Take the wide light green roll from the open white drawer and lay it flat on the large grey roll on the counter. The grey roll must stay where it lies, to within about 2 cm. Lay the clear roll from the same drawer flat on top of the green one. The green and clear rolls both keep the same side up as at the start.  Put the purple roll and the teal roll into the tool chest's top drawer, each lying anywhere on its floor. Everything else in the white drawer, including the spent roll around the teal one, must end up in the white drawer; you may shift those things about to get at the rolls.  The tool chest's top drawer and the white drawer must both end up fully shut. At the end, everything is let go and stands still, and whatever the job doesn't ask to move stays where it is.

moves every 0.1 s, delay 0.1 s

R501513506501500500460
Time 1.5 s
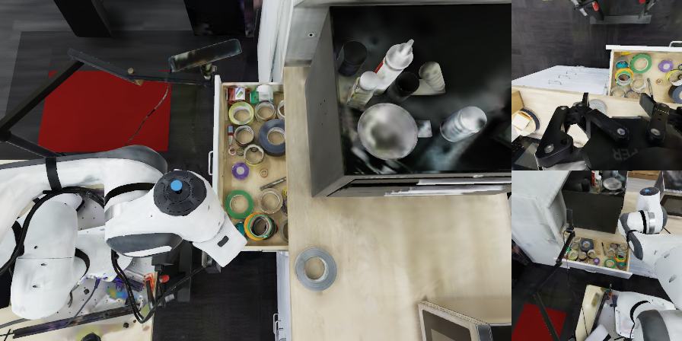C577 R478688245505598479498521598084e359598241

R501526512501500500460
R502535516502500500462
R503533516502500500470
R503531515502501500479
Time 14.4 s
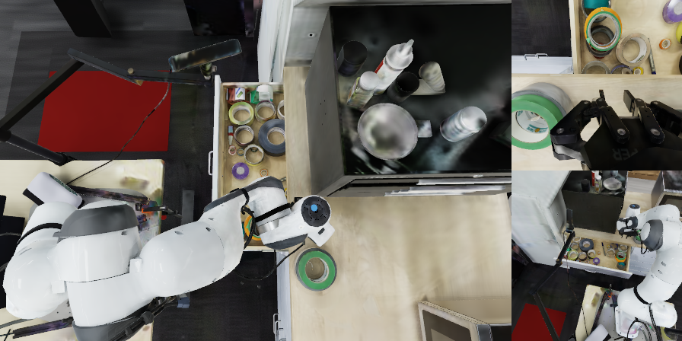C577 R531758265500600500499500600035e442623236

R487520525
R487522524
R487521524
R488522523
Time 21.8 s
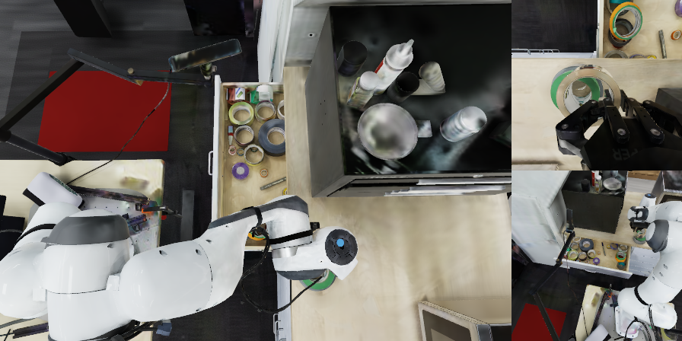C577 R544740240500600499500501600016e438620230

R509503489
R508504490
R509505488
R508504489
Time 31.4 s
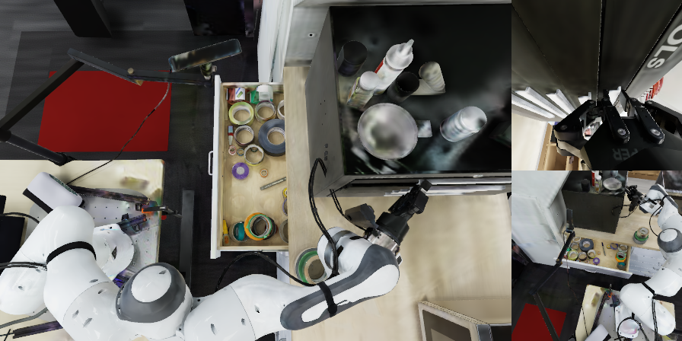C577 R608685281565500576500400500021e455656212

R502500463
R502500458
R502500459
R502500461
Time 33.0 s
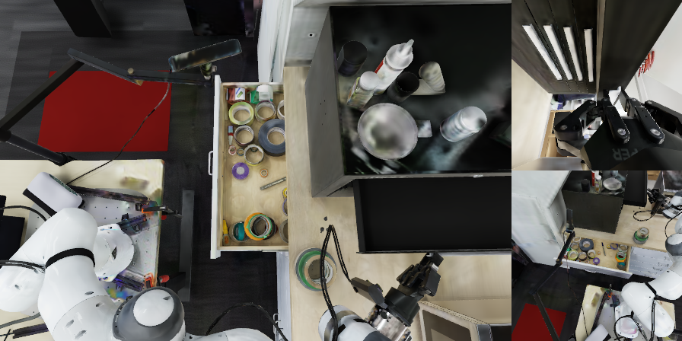C577 R608685237565500576500400500021e451659201

R501500489
R501500488
R501500488
R501500490
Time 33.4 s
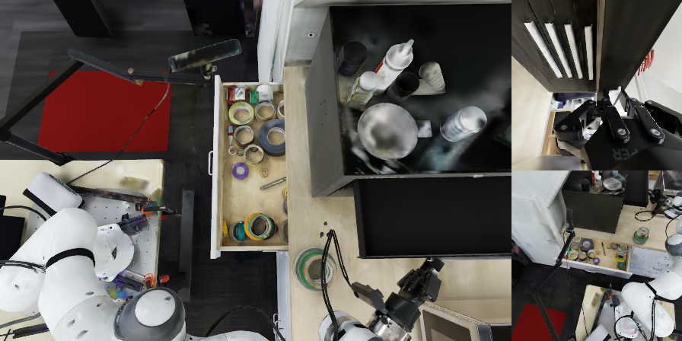C577 R608685234565500576500400500021e451660201

R501500493
R501501495
R501501496
R501500496
R501500496
R501500496
R501500497
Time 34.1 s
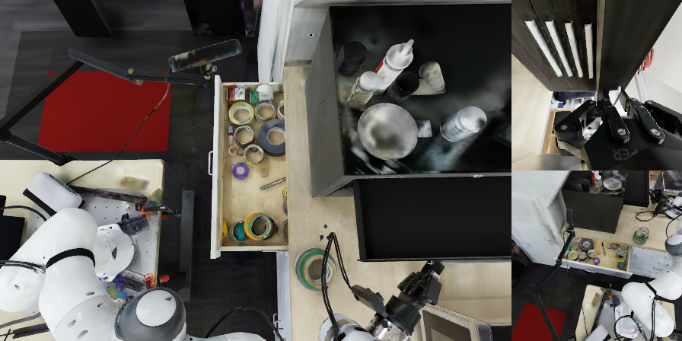C577 R609685233565500576500400500021e451660201

R501500498
R501501498
R501500498
R501500498
R501500499
R500500498500500500514
R500500498500500500513
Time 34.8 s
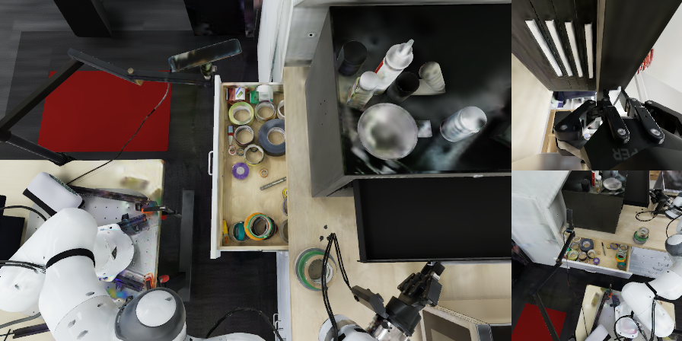C577 R609685232565500576500400500021e451661200

R500500498500500500513
R499500503500499500506
R499500503
hold
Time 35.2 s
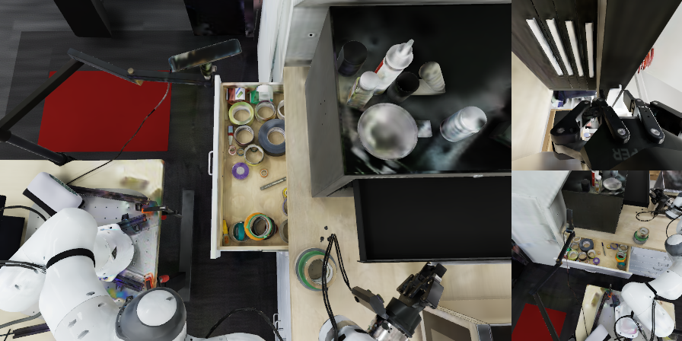C577 R609686232565500576500400500034e451660200

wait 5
R491501489
R483501478499500500500
R472505477496499501500
R467509488493497501500
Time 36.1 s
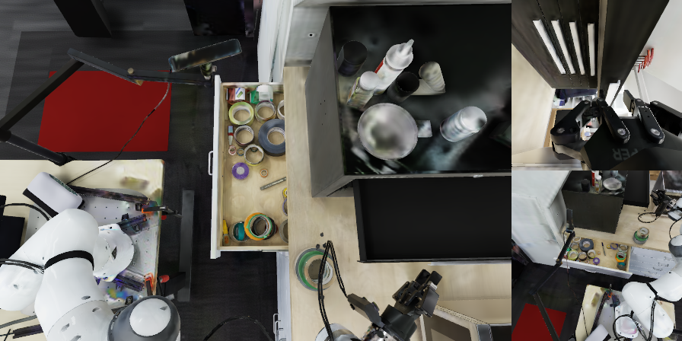C577 R602686225565503576501400503034e447656195

R467515500491497502500
R469517501490497502500
R468518502490496502500
R468517503490496502500
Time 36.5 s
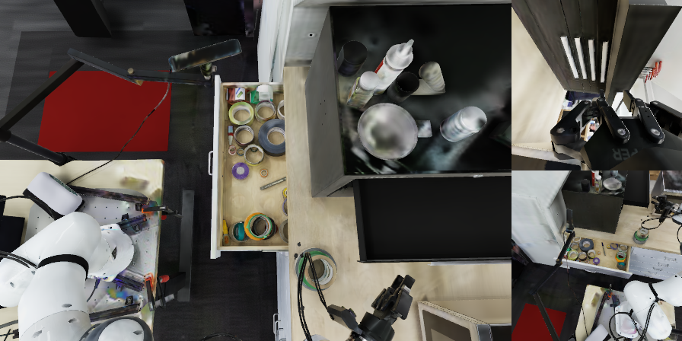C577 R589693225560515578503401516034e438645190

R468517505490496501500
R468518506489497502500
R470518508490497502500
R471518510490497502500
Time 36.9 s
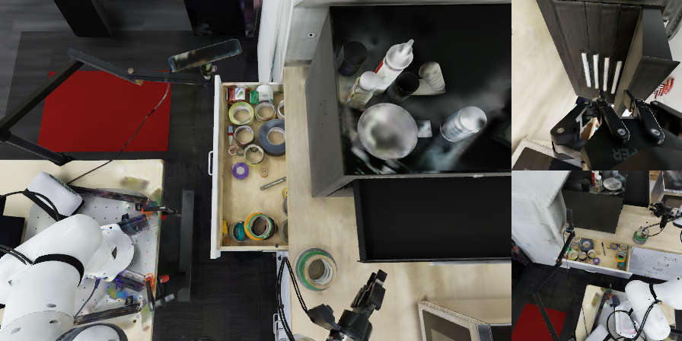C577 R576700227555528578505405531034e432635189

R472519511490496501540
R472519511489496501540
R474518514490497502540
R475518515490497502539
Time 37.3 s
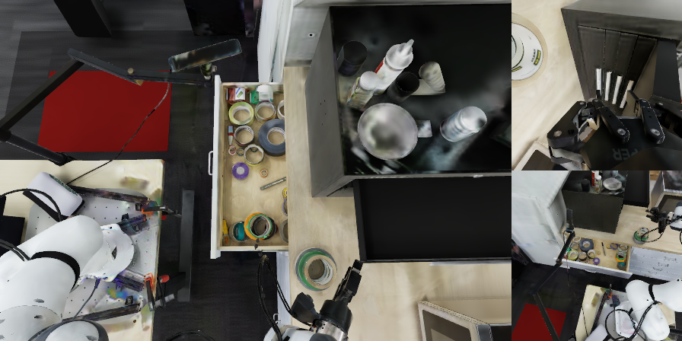C577 R564708232550541576505411545053e427627192

R476519517490497501531
R477519518491497501522
R478519520491497501514
R479519521491497501506
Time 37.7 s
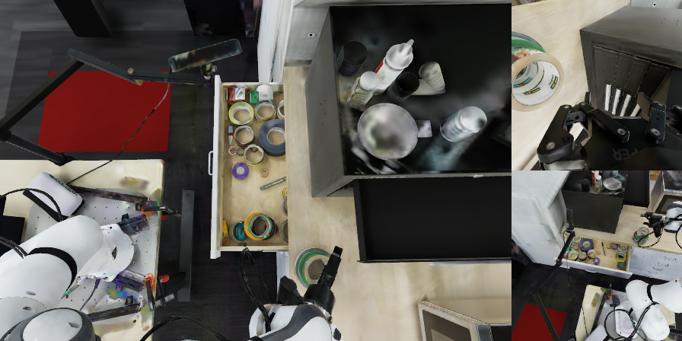C577 R554717240545552573504418557084e425621197

R481518521491497502500
R481518522491497502500
R481518521491497501500
R481519521491497501500
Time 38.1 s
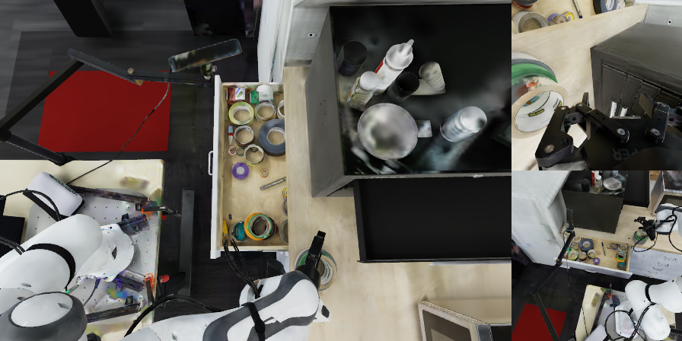C577 R545725249540562567503426567084e425617203

R481519521491497501500
R482518522491497501500
R481519522491497501500
R481518522491497501500
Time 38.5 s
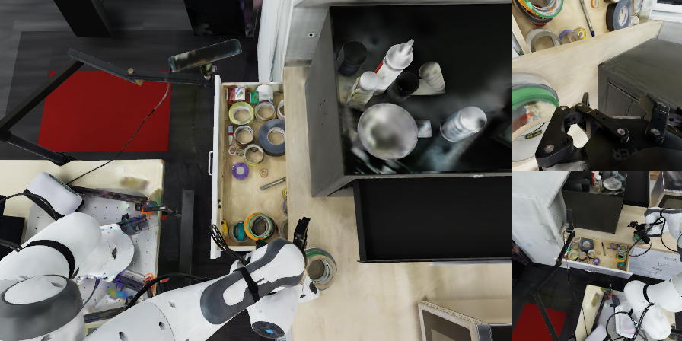C577 R536733258535571561501435576084e425614209

R481518521491497501500
R481518521491497501500
R481519521491498502500
R481519521491498502500
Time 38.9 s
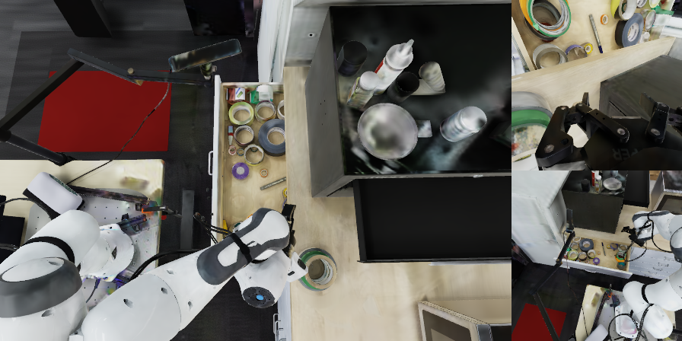C577 R527741267531579553498445583084e427613216

R482518521491497501500
R482518521491497501500
R482519520491497501500
R481519521491497501500
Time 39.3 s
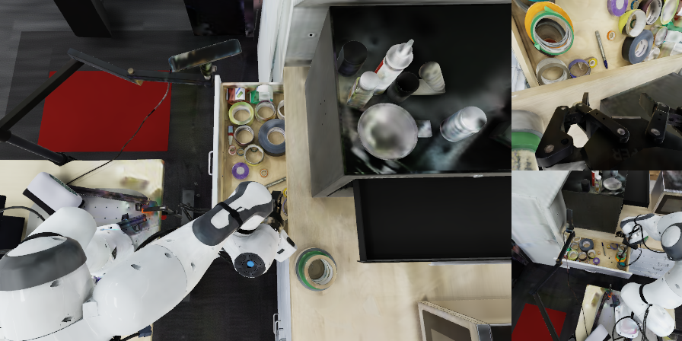C577 R519749276527586544495455589084e429613224

R481518522491497501500
R482518521491497502500
R483518521491497502500
R482518521491497501500
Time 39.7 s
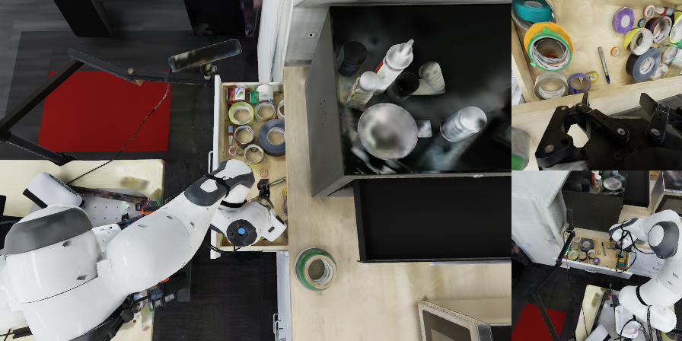C577 R510756285522591535491467594084e431613236

R481519521491498501500
R482519521491498501500
R483518522491497501500
R483519521491497501500
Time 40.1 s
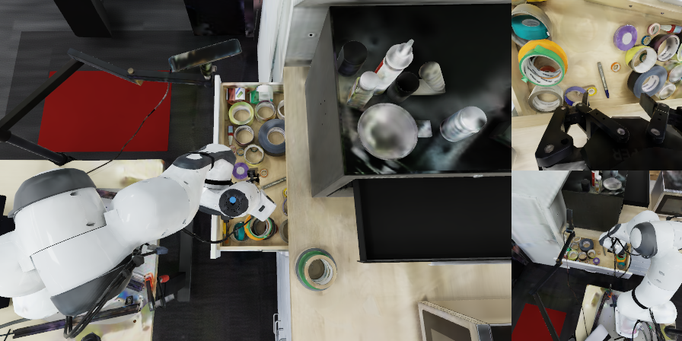C577 R501764294519595524488478597084e431615252

R482519521490497501500
R483519522491497501500
R484520523492497501500
R485521521492497501500
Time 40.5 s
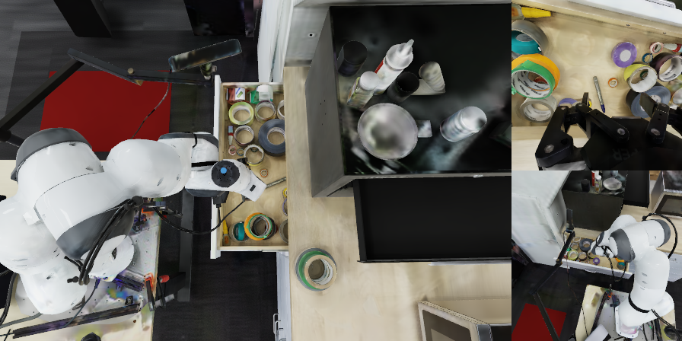C577 R492772303516598513483490598084e427619269

R488523519493498500500
R488524522494498500500
R491527519495498500500
R495525516496499500500
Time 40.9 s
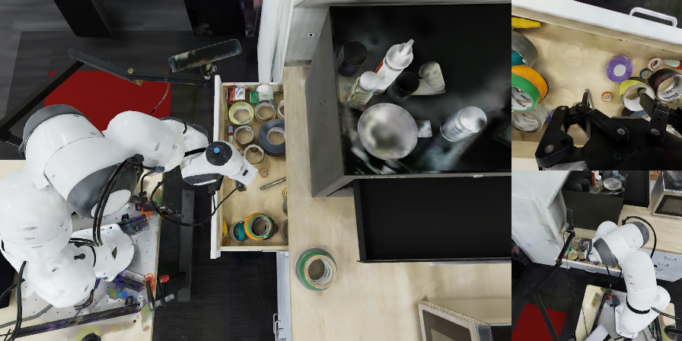C577 R486783310514599504480499598084e424625282

R498517513
R499514509
R501513507
R499514509
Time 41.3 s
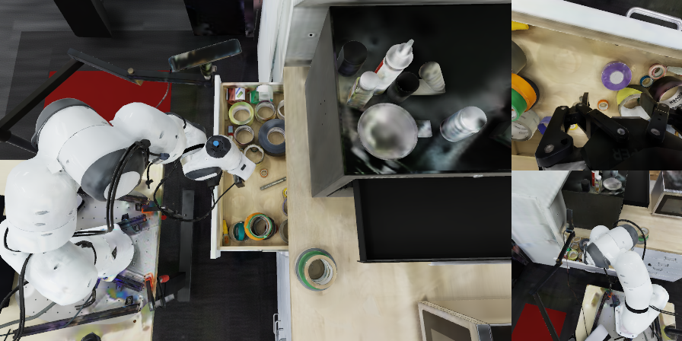C577 R485790314514599502480501598084e424631288

R500512509
R500508507
R501506506
R501506506
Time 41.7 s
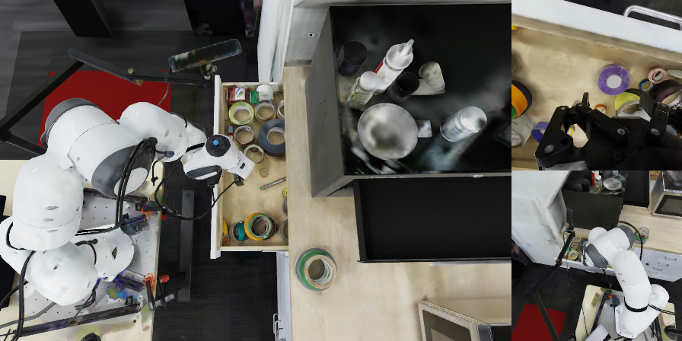C577 R484793315514599502480501598084e425635290

R501507506
R500508506
R500506505
R501503504
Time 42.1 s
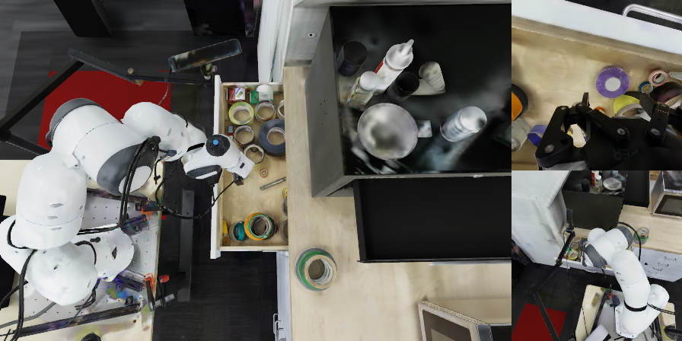C577 R483796317514599502480501598084e426637291

R502500503
R502500503
R502500503
R501500502
hold
